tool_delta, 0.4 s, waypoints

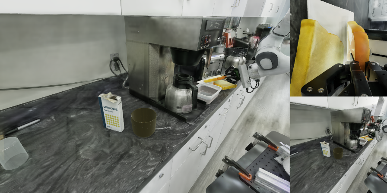R 535 359 924, -57 46 68, -29 -89 35, 12. Camera 438, -1 48 88, 100 1 0

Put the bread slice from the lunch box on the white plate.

R497500501499500500488
